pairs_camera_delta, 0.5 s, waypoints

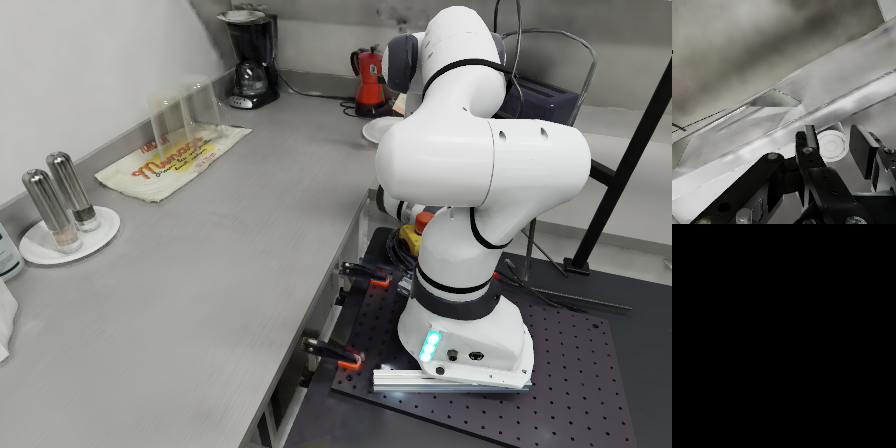R 291 130 1263, 5 78 62, -65 -44 61, 30. Camera 682, 0 -79 -62

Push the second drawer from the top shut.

position x=+6 y=+52 z=-36 rotation rx=-11.2 ry=-9.4 rz=+0.2
